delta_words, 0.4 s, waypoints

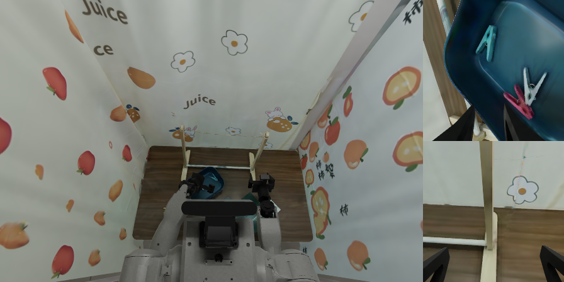R 254 1145 401, -1 34 94, 100 -1 1, 89. L -70 1204 395, 28 84 47, -27 54 -80, 29. Camera 1304, -1 88 47, 100 1 0

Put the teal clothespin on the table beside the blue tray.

R close 1 L right 41 down 52 away 42 tipnear 14 cw 7 tipleft 4 open 1
